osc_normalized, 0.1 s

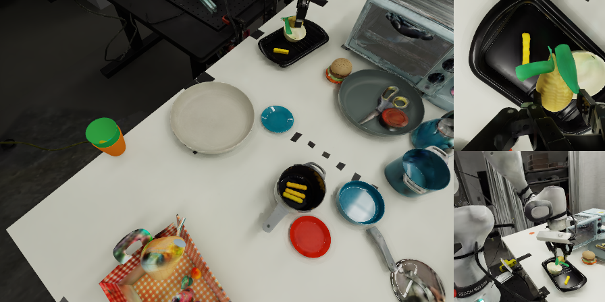R 388 -36 113, 2 3 -100, -48 88 2, 43. Camera 699 -755 654, -29 34 -89, 76 65 0

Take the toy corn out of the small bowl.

[0.006, -0.083, 0.005, -0.007, -0.013, 0.005, 0.95]
